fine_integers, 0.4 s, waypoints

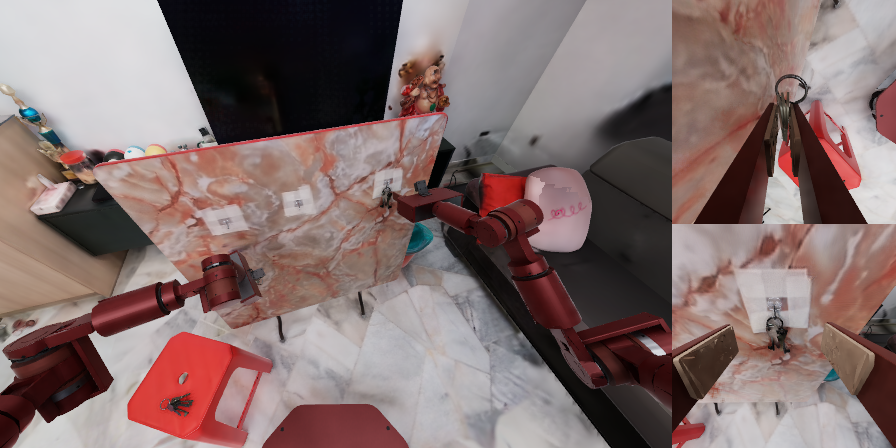R 740 -217 519, 86 27 -42, 30 -95 1, 65. L 571 267 282, 31 5 -95, -82 -49 -29, 7. Base. Camera 226 0 975, 65 -1 -76, -1 -100 0
73961,-21677,51900,-24929,-3953,-15895,6453,57064,26696,28187,-25252,14606,-3574,735,0,0,0

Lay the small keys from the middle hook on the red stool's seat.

73961,-21658,51901,-24926,-3960,-15891,6404,51275,35522,18871,-21555,19801,-1460,0,2,-1,4
